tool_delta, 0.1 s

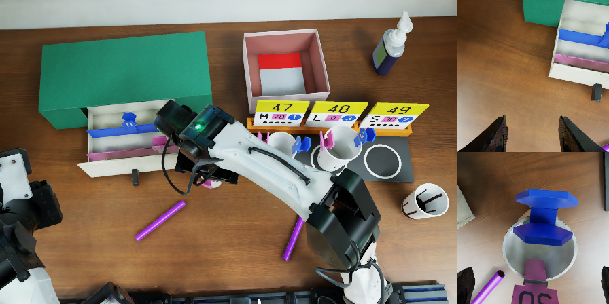R -31 793 262, 0 99 11, 98 2 -20, 87. L -330 656 173, -20 78 60, 95 -1 33, 36. Camera 897, 1 93 36, 100 -1 0

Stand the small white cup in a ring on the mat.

R500504503498501500501 L500500500500500500501
